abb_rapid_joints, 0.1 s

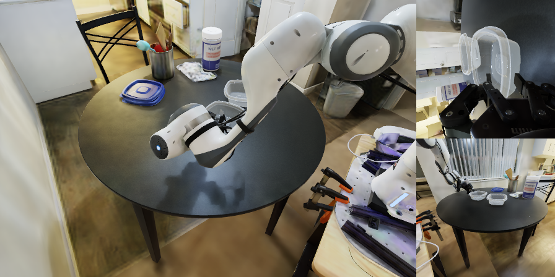R joints 17 60 19 -78 -70 85 55, 625 108 52, 9 -90 -42, -7 41 -91, 46. Camera 242 696 641, 42 -60 -69, -80 -60 3
MoveAbsJ [16.7,60.0,19.2,-77.7,-70.2,84.6,55.1], vmax, fine, tool0;
g_MoveTo 45.6;

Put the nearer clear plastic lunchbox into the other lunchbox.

MoveAbsJ [15.3,57.2,19.7,-82.4,-70.6,87.1,57.0], vmax, fine, tool0;
g_MoveTo 46.2;
